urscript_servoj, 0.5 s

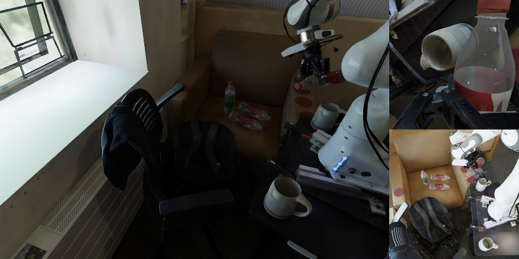R joints -65 10 13 -137 -16 113 85, 175 -310 127, -50 26 -82, 64 -52 -56, 63. Camera 119 683 588, 43 -63 -65, -82 -57 1
servoj([-1.1366, 0.1669, 0.2268, -2.3826, -0.2877, 1.9687, 1.4792])
rq_move(72)

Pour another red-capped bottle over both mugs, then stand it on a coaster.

servoj([-1.0647, 0.5350, 0.3284, -1.9795, 0.1442, 1.9996, 1.2844])
rq_move(189)
